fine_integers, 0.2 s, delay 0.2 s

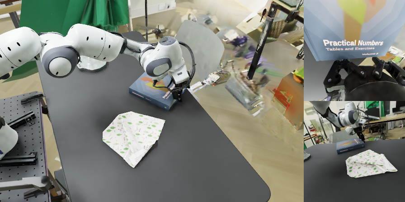R 854 9 19, 29 -7 -96, 75 63 18, 88. Camera 384 -771 909, 24 65 -72, 94 -35 0
85391,875,1873,12327,25661,906,8834

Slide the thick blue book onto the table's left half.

82914,7916,1629,10033,27311,560,8814
